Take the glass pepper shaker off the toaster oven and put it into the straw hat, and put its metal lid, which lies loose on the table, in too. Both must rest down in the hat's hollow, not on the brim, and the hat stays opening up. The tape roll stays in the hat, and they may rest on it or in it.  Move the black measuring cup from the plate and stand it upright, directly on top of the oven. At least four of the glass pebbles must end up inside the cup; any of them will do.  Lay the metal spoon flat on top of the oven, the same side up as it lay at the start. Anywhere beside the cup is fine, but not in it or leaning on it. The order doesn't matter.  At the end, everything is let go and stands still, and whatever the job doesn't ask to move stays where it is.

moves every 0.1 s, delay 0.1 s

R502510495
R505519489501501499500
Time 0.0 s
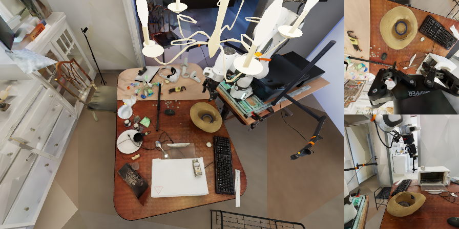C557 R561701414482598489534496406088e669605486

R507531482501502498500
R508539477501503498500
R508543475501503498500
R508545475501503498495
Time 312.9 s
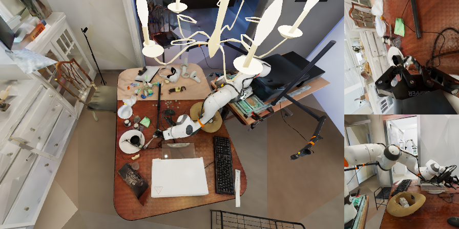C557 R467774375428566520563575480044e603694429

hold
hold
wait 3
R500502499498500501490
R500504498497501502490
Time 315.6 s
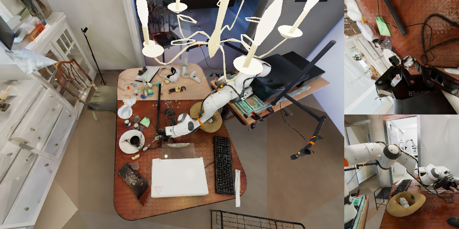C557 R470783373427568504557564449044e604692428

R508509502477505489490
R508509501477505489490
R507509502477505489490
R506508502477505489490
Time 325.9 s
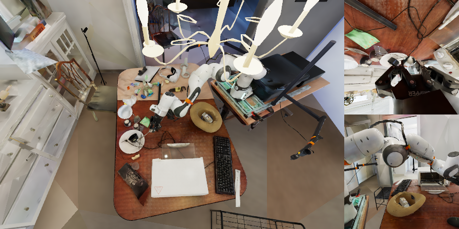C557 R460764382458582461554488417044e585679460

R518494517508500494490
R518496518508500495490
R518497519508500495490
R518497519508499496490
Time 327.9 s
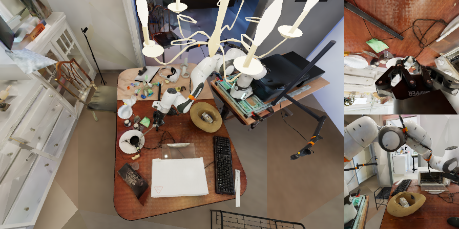C557 R467762391461588472554498416044e587664461

R498500499
R497499498
R497499498
R498499498
R498500498
R498500498
R498500498
R498500498
R498500498
R499501498
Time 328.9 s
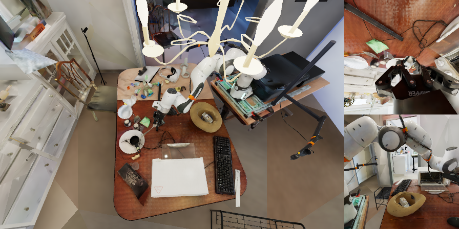C557 R467762391461588472554498416044e587664461

R499501499
R499502499
R499502499
R499502499
R502511493499500502490
R506520487498499503490
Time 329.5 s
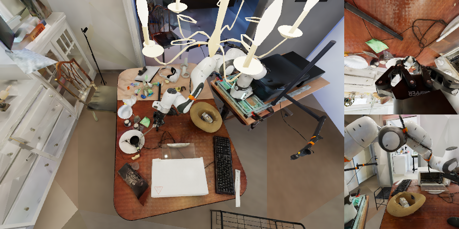C557 R466762391460587472554498416044e587665461

R509530479497499506490
R513537474497499507490
R512533478498499507490
R512533479498500507490
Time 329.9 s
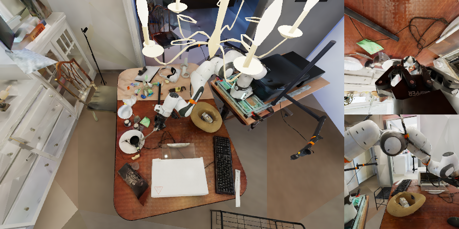C557 R469772384457584467556496417044e586671458

R511532480498500508490
R508525484499500507490
R505527483499500507490
R501529481498500507490
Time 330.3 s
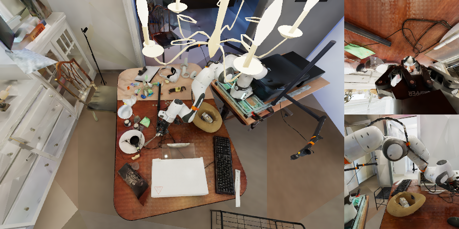C557 R473780378453581465556497418044e587677455

R495528481497500508490
R490528481497501508490
R484521484498501507490
R479513485499501506490
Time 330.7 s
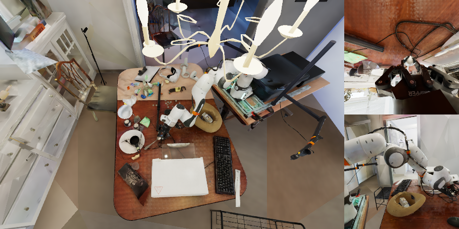C557 R473789374450578462557497418044e588687452

R477504486500500505490
R478500487500500503490
R482498488
R485497489
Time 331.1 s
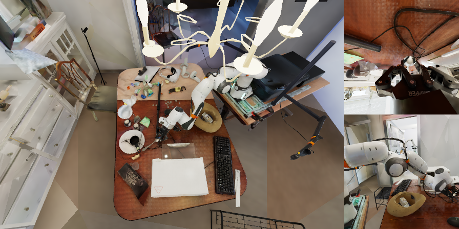C557 R468791371447576462556497417044e589699450

R489497491
R492497492
R495496493
R497495493
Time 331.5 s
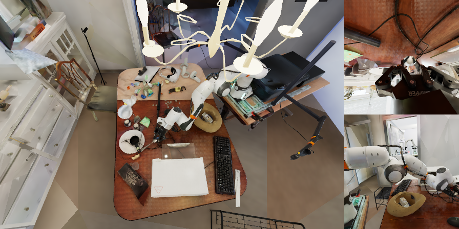C557 R465790370447575462555497417044e591706449

R499495494
R500494494501498502490
R501494494
R501493494500498502490
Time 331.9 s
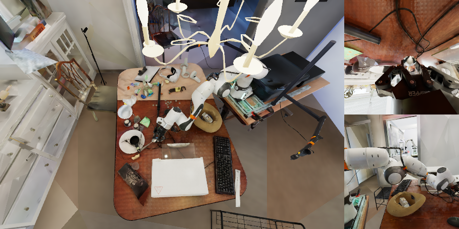C557 R463789369446575462555497417044e592708449

R503494495500498503490
R504495496499498504490
R507498498499498504490
R509501500500498503490
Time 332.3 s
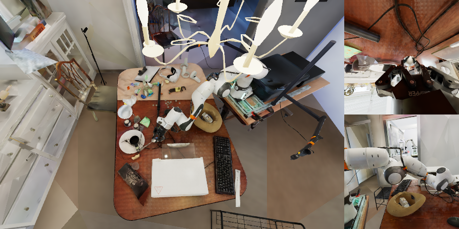C557 R463788369444572460555497417044e592708449

R510501502
R510499504501498502490
R510497505
R510496506
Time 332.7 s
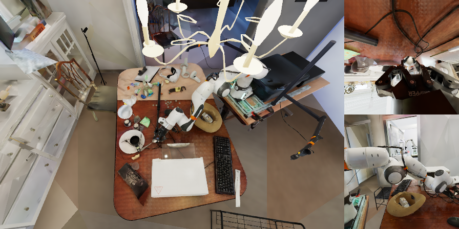C557 R465790369442570458556497417044e591707450

R511496507503499499490
R512495507503499499490
R513495508
R513495508
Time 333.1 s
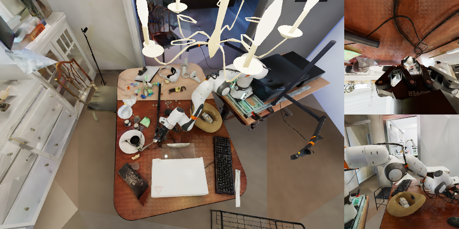C557 R466790370441569458556498417044e590703450

R511496508
R510496507
R508498505503500498490
R507499504503500497490
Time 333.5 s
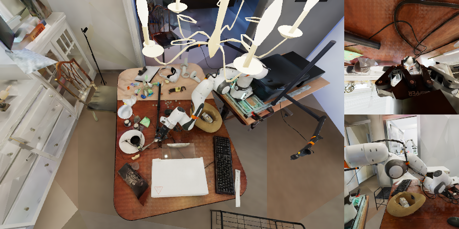C557 R467790371441569458556498417044e589700450

R506500503504500496490
R506502503505500495490
R506502502505500495490
R505501502505500495490
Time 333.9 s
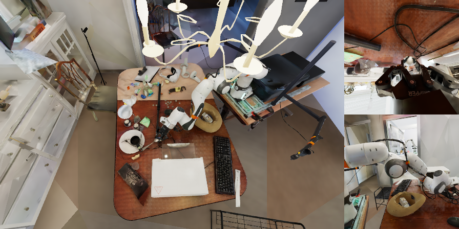C557 R468791371443571459556498417044e589699450

R504500501504500496490
R503498500504500497490
R503497500503500498490
R503497500503500498490
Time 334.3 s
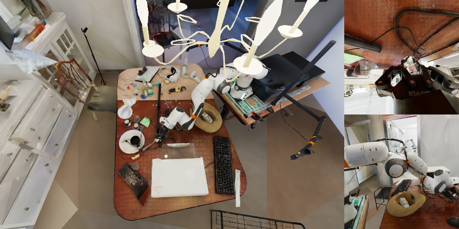C557 R469792372445574461556498417044e589698450

R503497499
R502497500
R502497500
R502499501
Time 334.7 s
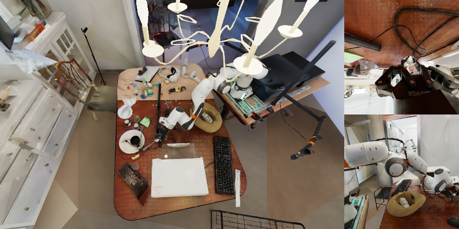C557 R469791371446575462556498417044e589697450

R503501502
R503502502
R502502501
hold
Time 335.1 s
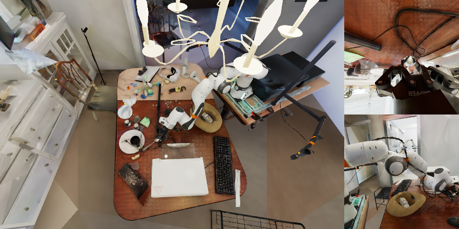C557 R469791371446576463556499417044e589696450

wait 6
R498500498
R496501497499500501490
R495501496
R493501494498501502490
R492502493498501502490
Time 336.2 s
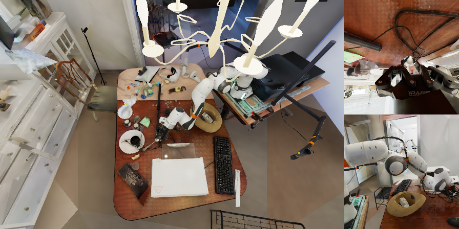C557 R469791371446576463556499417044e589696450

R491503492498501502490
R491505492498501502490
R491506492498501502490
R491506492498501502490
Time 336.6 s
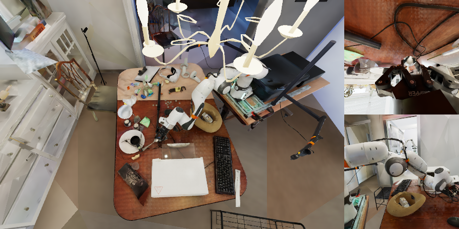C557 R468790370445575463556499417044e590698449

R491505492498501502490
R491504493498501502490
R492503494497501503490
R493501496497501503490
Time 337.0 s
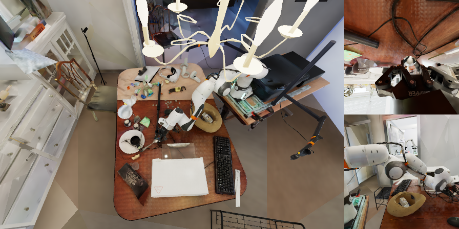C557 R466791369444574462555499417044e591703449

R494501497497500503490
R495500498497500503490
R495499498497500503490
R495498499497500504490
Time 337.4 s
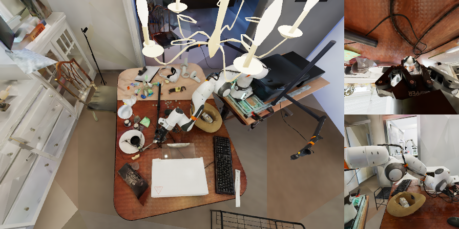C557 R466790368444573462555498416044e591705448

R495497500497500504490
R496498501497500504490
R497499502498500503490
R499500504498500503490
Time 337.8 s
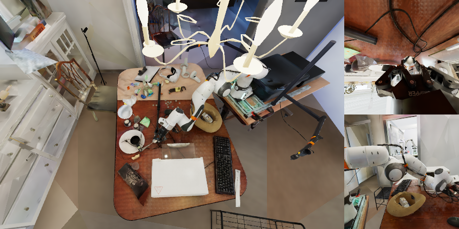C557 R465789368442571460555498416044e591705449

R501500504
R503500505
R504500506
R504499506
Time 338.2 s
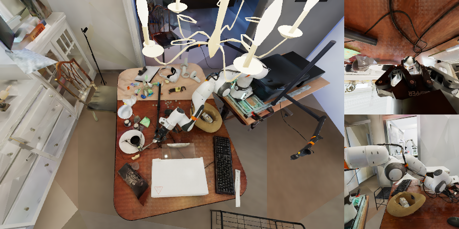C557 R465789368440569459555498417044e591704449

R504499507
R504499507
R504499507
R503499506
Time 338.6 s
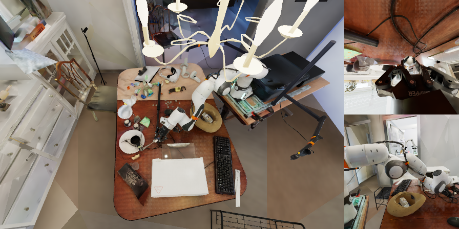C557 R467789369440569459555498417044e590701449

R502499504
R501499503
R500499503
R500499503
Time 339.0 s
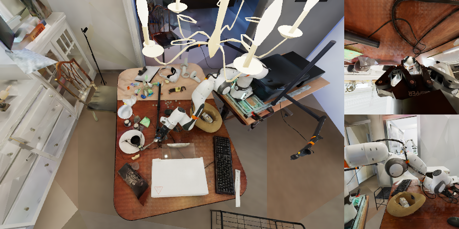C557 R467789370441569459555498417044e590699449

R500500502
hold
hold
hold
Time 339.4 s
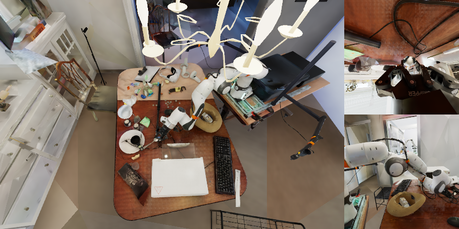C557 R467789371440569459555498417044e589698450

hold
R500501499500500499490
R500503499
R501505498501500498490
R501506498
R501508497502500497490
R501508496502500497490
R500507496502500497490
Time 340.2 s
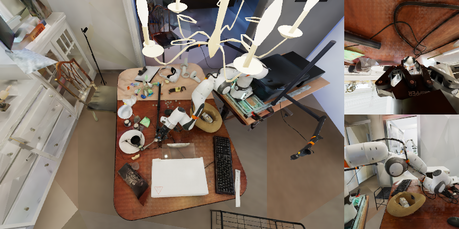C557 R468790371441570460555499417044e589698449

R499506495
R496505494
R495504494
R493504493
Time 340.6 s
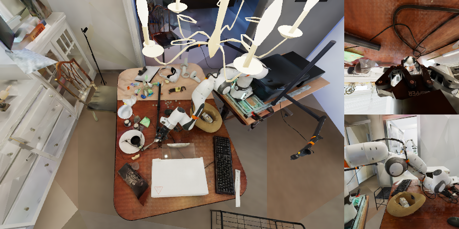C557 R468790371443572461555499417044e590698449

R492505492500500499490
R492506492
R491505492
R491505493
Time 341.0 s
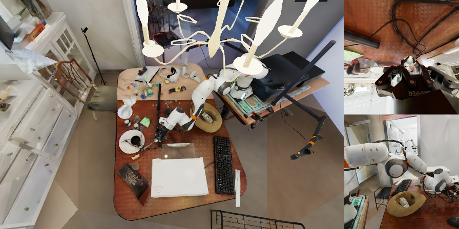C557 R467790370444573462555498416044e590700449

R491504494
R492504496
R494505497
R496505499
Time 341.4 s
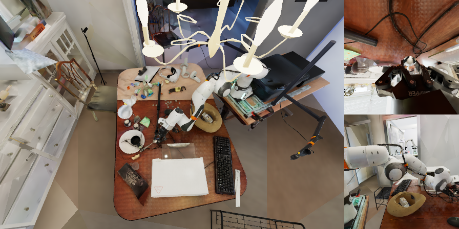C557 R466790368444573462555498416044e591705448

R497505499
R497505500
R497504499
R496501499
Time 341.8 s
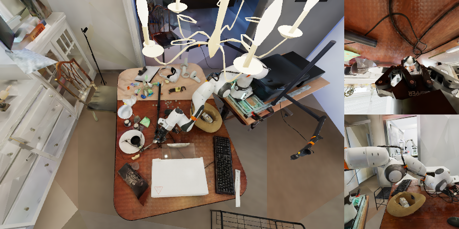C557 R466792368445574462555498417044e592707448

R493495500499500503490
R491489500499501503490
R490485500499501503490
R492486499
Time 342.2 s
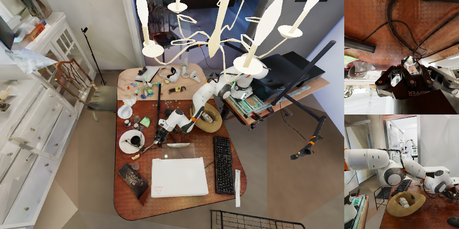C557 R466794368444574461555498417044e593711448

R495491500
R499497500
R501501501
R502503501
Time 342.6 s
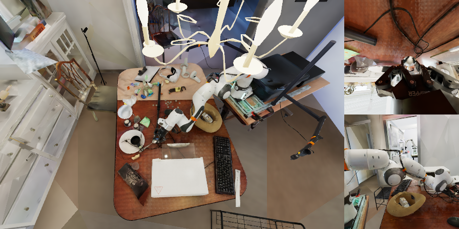C557 R464790368443572461555498416044e594711448

R502503501
R501501500
R500499500
R499497499
R498495499
R497493499
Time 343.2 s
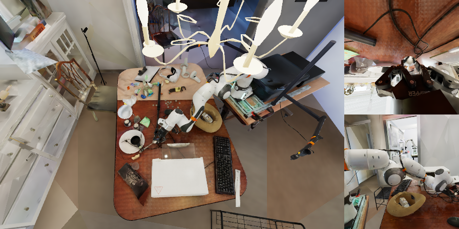C557 R464791367443572461555499417044e594711448

R497492500499500501490
R497491500
R497490501
R497489502498500503490
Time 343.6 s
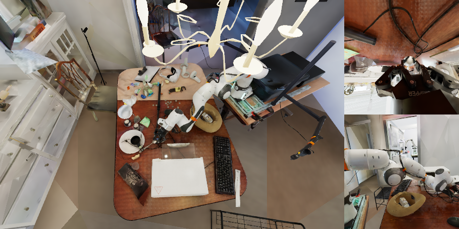C557 R464790367443572461555499417044e594711448

R497490502497500504490
R498492504497500504490
R498494505496500504490
R498494505496500504490
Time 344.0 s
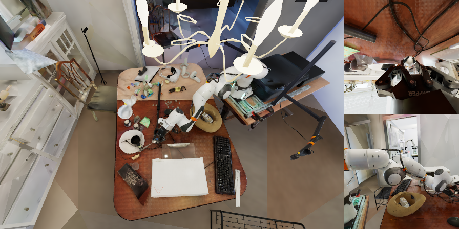C557 R463788367440569459555498416044e593710448

R498493504496500504490
R498492503497500504490
R498490503497499504490
R498489504497499503490
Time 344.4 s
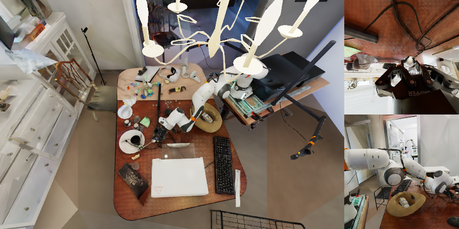C557 R463788368437566458554498416044e593710449

R497488505498499503490
R497487505
R498485504498499501490
R498484504497498500490
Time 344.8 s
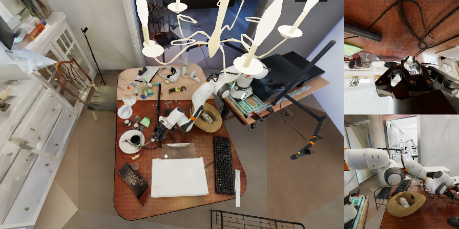C557 R461786370435563457554498416044e592710450

R499484504497498499490
R499483505497498498490
R500483505498497498490
R501483504497497497490
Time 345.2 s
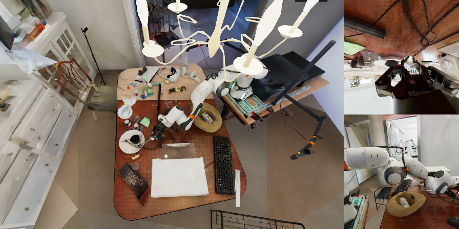C557 R460784372436563456553495416044e590707452

R501483503496497496490
R502484503496497495490
R502484503495496494490
R502484503495496494490
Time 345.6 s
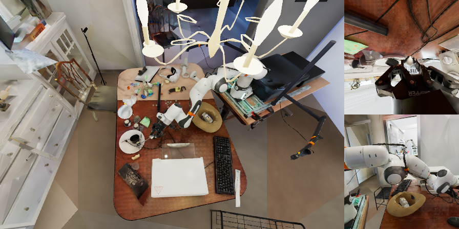C557 R458781374438563453553490416044e588703455

R502484504495496494490e489477518
R502486502497496496490
R504488499498497497490
R505490496499497498490
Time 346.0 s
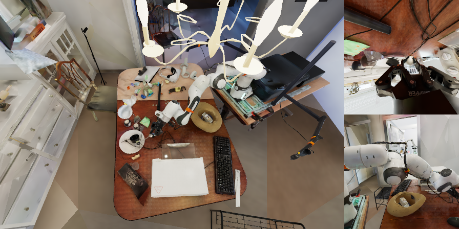C557 R457779376442564449554484418044e586701458

R506492496
R505493497
R503492499
R502492500
